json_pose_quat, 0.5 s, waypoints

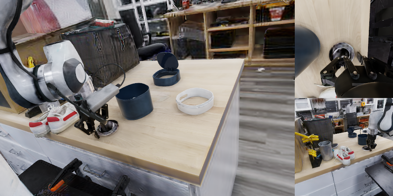R 357 105 14, 8 0 -100, -99 14 -7, 37. Camera -24 -415 431, 72 52 -47, 48 -85 -21
{"arm": {"position": [0.357, 0.105, 0.014], "rotation": [0.027, -0.656, 0.753, -0.026], "gripper": 0.037}}

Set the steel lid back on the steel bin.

{"arm": {"position": [0.355, 0.105, 0.012], "rotation": [0.026, -0.656, 0.753, -0.027], "gripper": 0.000}}
